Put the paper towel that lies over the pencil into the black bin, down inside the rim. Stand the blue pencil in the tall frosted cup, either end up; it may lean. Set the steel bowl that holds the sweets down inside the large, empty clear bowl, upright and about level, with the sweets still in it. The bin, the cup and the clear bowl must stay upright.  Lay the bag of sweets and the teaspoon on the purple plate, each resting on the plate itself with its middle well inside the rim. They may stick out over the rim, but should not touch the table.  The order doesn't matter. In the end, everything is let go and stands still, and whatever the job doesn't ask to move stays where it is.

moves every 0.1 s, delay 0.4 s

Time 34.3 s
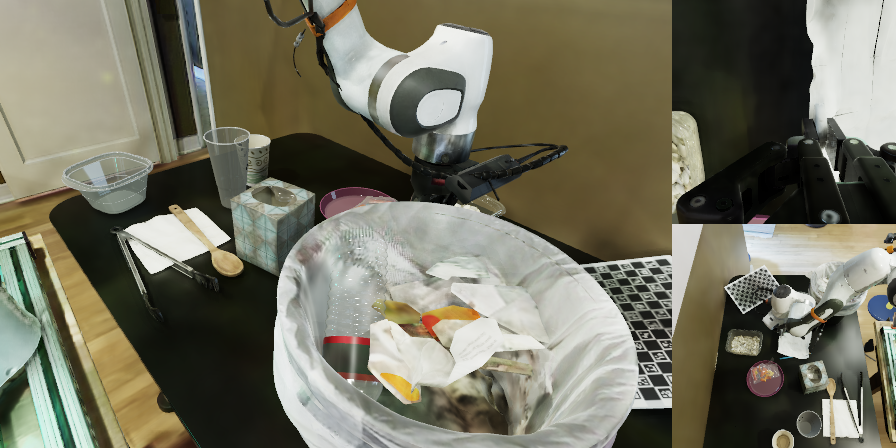C534 R544601390502600501422502438009e460467341

R490406488499497499492
R490405486499497498492
R490406483499497498492
R489407479500496497492
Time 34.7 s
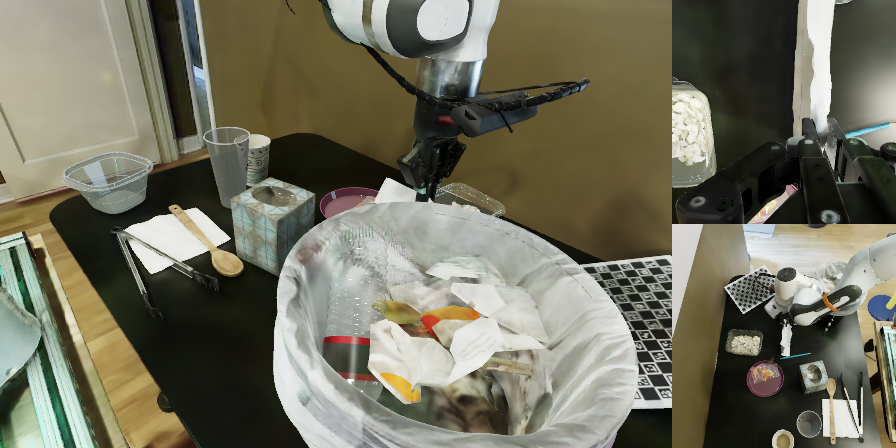C534 R541576387502600500421502438009e447454337

R489408475500496497492
R488410469500496497492
R487412464500497497492
R487417456500497498492
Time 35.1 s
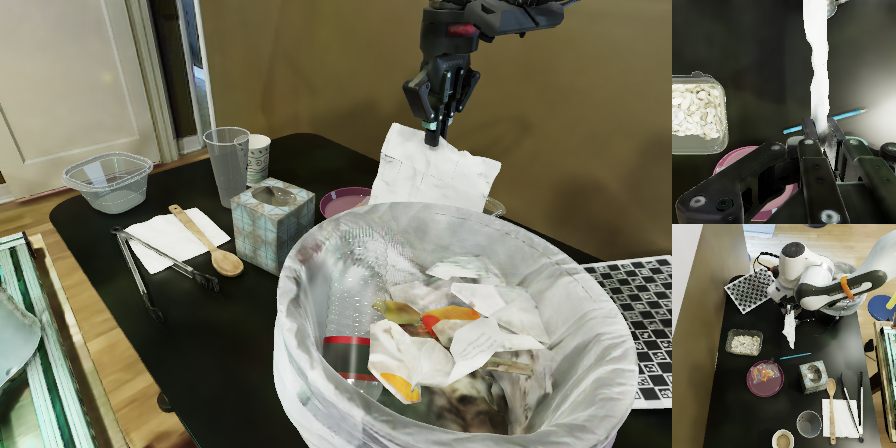C534 R539548383506600499422504438008e434445333

R486420450500497498492
R485428440500497499492
R484435434501497499492
R483448426501497500492
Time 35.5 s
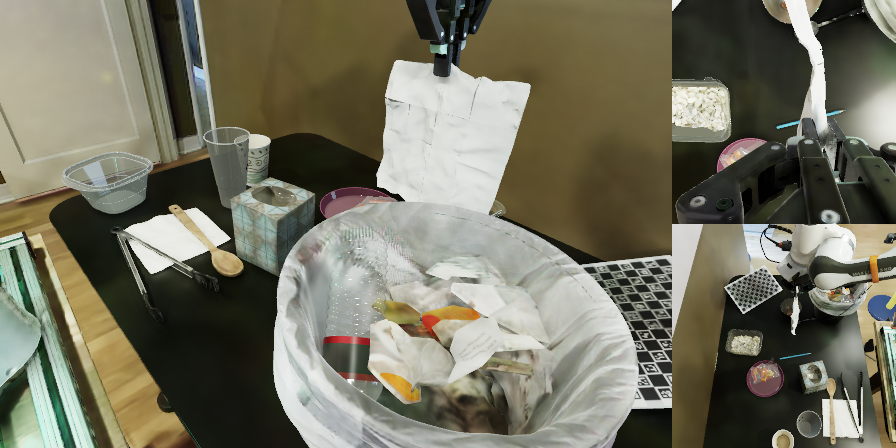C534 R535520371511599498423507437008e418439328

R481459421502497501492
R479474417502497501492
R478486415502497501492
R478496420502497501492
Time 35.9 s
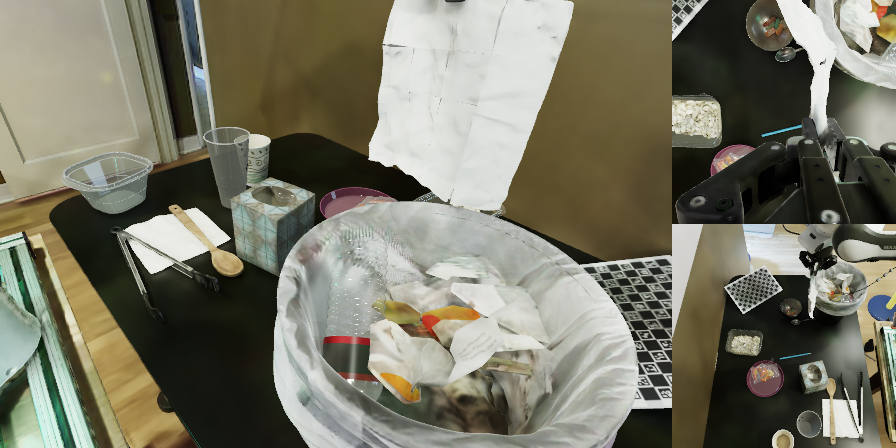C534 R531504354513599497423508437008e407437325

R478502426502496501492
R482504442501496501492
R486504455501496500492
R493501475500497500492
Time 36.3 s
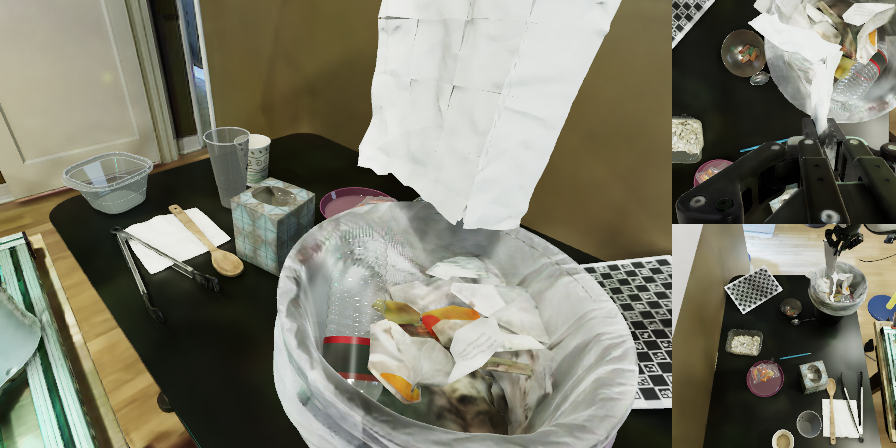C534 R525498324513599498423508437008e398436321

R499498487500497499492
R503496495500497499492
R504495497500497499492
R505494497500497499492
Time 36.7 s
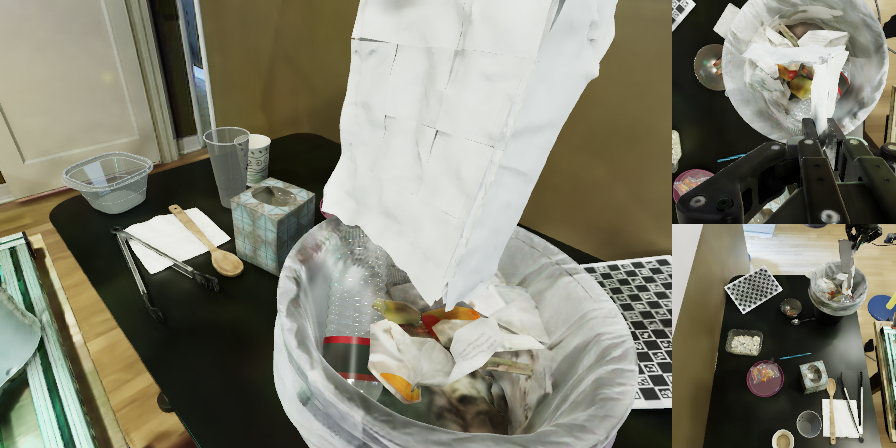C534 R520501311511599499423508437008e394436320

R505494497500497499492
R505494497
R504495497
R504495498
